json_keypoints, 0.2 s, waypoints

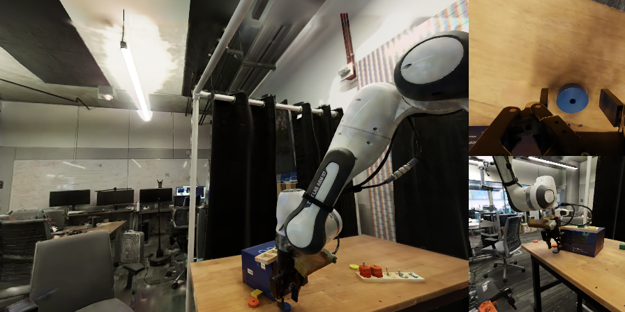R 471 119 27, 16 1 -99, -16 99 -1, 54. Camera -57 508 389, 90 -40 15, -40 -92 -5
{"arm": {"points": [452.0, 117.3, 145.0, 476.9, 82.6, 27.0, 465.2, 155.2, 26.1]}}

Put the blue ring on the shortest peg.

{"arm": {"points": [461.5, 117.6, 135.2, 487.7, 84.5, 17.0, 476.1, 157.3, 17.1]}}
